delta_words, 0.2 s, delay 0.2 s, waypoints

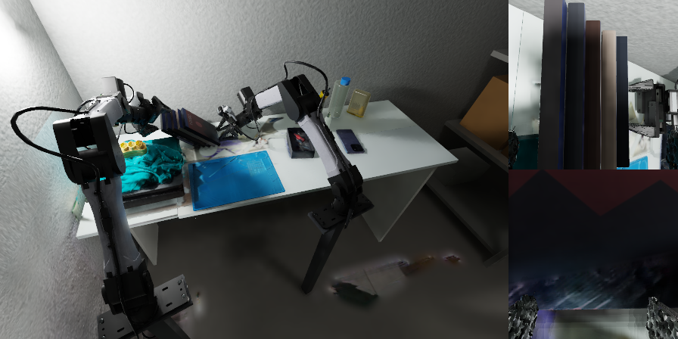R -146 647 846, -84 49 -22, -25 0 97, 70. L -341 517 765, 42 59 69, 67 -71 20, 94. Camera 669, 0 72 70, 100 0 0

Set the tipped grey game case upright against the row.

R right 1 down 4 near 2 tipnear 1 tipright 1 open 1 L right 17 down 12 away 5 tipaway 1 tipleft 1 open 1
